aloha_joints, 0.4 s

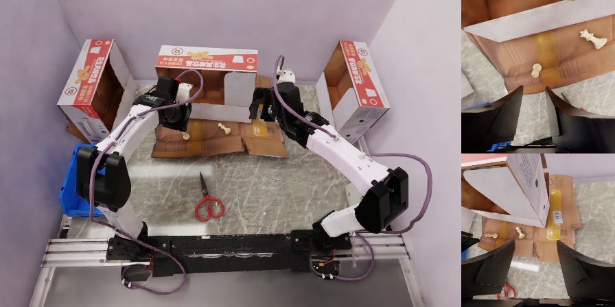R joints 31 82 71 -19 17 23, 383 -117 259, 87 17 -45, 9 -98 -20, 83. L joints -19 98 82 -42 1 1, 388 173 158, 51 -19 -84, -35 -94 1, 45. Camera -191 45 943, 50 -6 -86, -5 -100 4
[-0.327, 1.703, 1.433, -0.741, 0.023, 0.023, 0.54, 0.547, 1.431, 1.241, -0.337, 0.301, 0.397, 1.00]

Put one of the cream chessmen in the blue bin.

[-0.330, 1.718, 1.410, -0.695, 0.018, 0.017, 0.54, 0.547, 1.431, 1.241, -0.337, 0.301, 0.397, 1.00]
